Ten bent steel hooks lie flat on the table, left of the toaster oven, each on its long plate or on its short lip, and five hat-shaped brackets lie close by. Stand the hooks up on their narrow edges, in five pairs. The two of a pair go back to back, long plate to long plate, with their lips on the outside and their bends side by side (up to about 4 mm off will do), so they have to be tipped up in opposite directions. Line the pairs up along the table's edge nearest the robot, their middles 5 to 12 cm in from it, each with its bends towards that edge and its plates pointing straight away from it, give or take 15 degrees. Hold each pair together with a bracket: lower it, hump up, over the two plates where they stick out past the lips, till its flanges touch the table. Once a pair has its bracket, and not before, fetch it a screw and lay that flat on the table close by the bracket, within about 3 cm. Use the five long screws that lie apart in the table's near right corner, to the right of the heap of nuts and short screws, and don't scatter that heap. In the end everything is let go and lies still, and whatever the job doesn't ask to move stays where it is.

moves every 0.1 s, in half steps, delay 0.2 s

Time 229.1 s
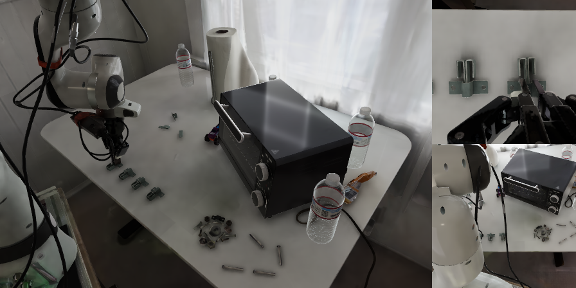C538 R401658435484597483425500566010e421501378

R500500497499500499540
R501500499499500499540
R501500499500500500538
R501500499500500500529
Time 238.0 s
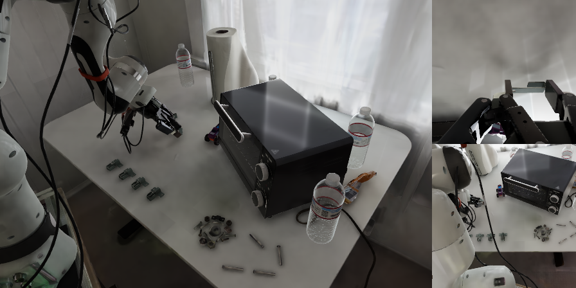C538 R453653467558581503488505599045e415509393

R498466431456466500490
R496474429455464502490
R495476431453464503490
R496476432453464503490
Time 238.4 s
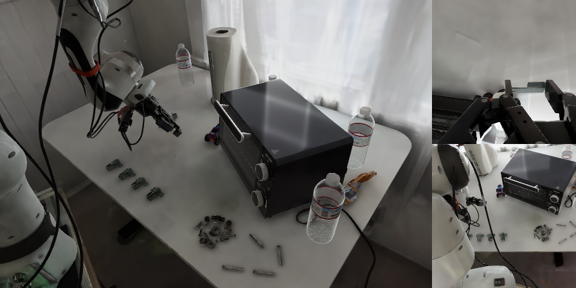C538 R453649458559580497472524593045e413504389

R496476435453462503490
R496476435453462503490
R497476433453464506490
R497476433453464506490
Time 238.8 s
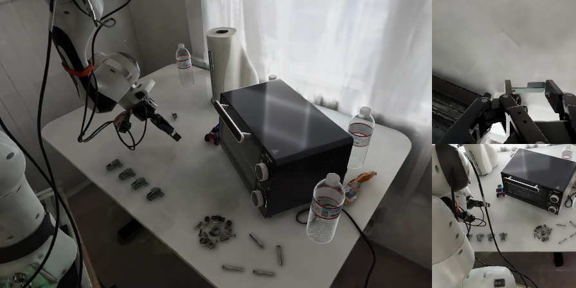C538 R453648448560579490456543579045e412502386

R497476436452464507490
R499476438453464509490
R499478438453464509490
R499480438454464510490
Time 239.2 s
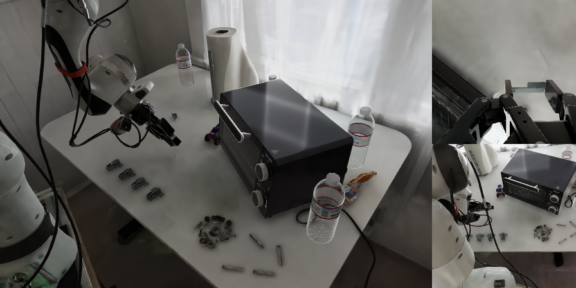C538 R453648440561578484445556561045e411500383

R497480436453466512490
R497482436453466512490
R497482439453466512490
R497482439453466512490
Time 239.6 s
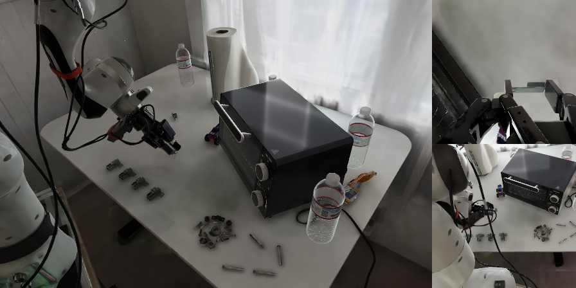C538 R454647430561576477434565537045e410498381

R499482441453466514490
R499484441453468514490
R499484441454468516490
R499486441453468517490
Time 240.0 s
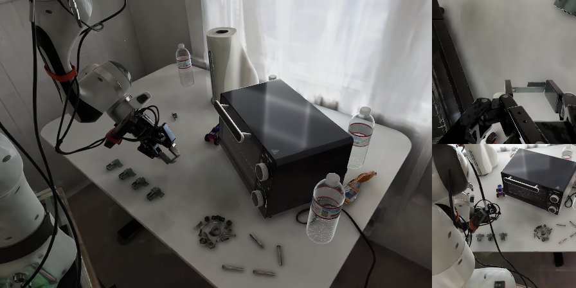C538 R453647421562573471426567510045e410497380

R497486442454468519490
R499488443454470519490
R499488443454470519490
R500488442453470520490
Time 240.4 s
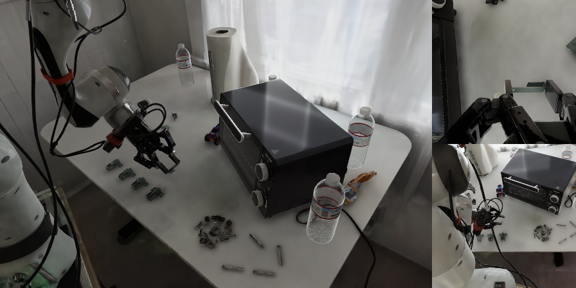C538 R454648411562570464422560483045e410497379

R500490442453470520490
R499492443454472521490
R500494445454472521490
R500496445453472523490
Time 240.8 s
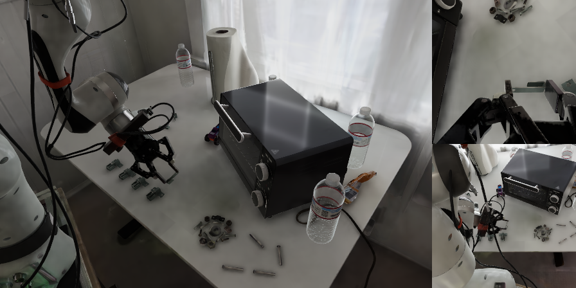C538 R453648402562566458422547459045e411497378

R503500445454474524490
R503502445454474524490e523508498
R504512446455476526490
R505520453458478523490
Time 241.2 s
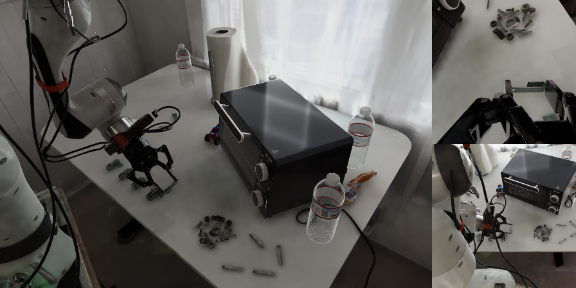C538 R453649392562562452425528440045e412497378

R508524465467480520490
R508528479476484515490
R509528489483488511490
R509526495487492510490
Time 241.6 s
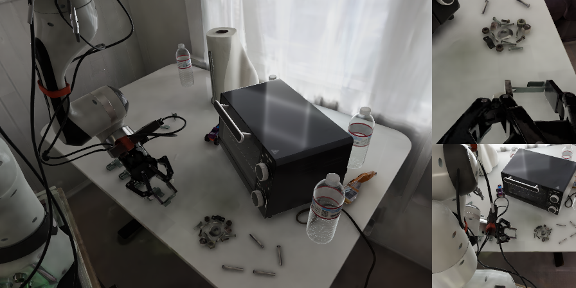C538 R453651383561559447431507428045e415499379

R511524497490494507490
R513518505491496505490
R515518507493498504490
R517518512
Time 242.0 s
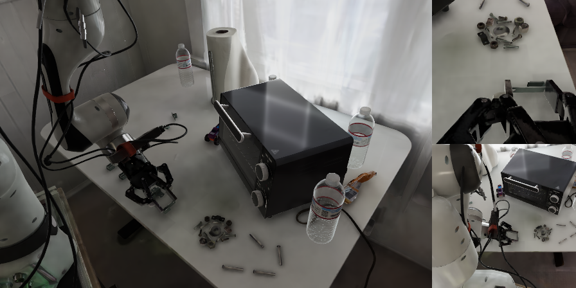C538 R453654380561558446433502426045e418501381

R517518515
R515518513
R515516513
R514516514
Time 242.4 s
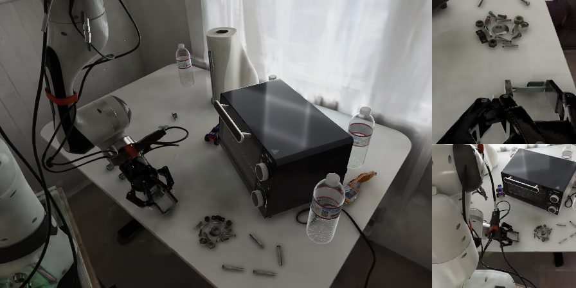C538 R453656379561558446433501426045e419503382

R514512514
R514510514
R514508514
R512506513
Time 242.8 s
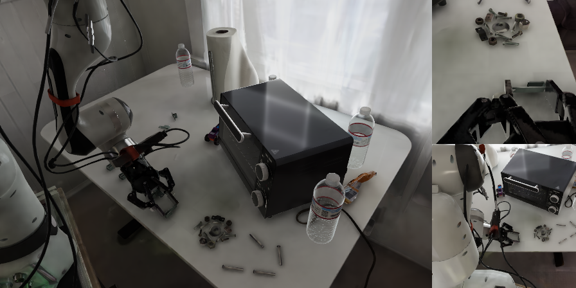C538 R454657379561558446433500425045e420504383

R511506514
R510506513
R505504509
R503502506
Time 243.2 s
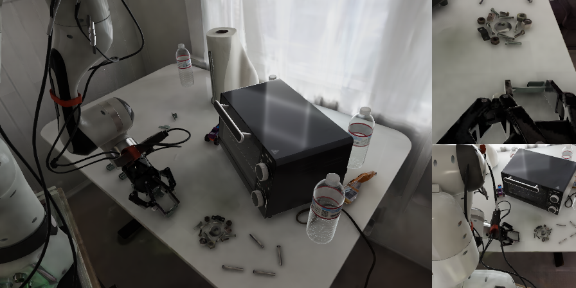C538 R454657380561557446433501426045e421504384

hold
hold
hold
hold
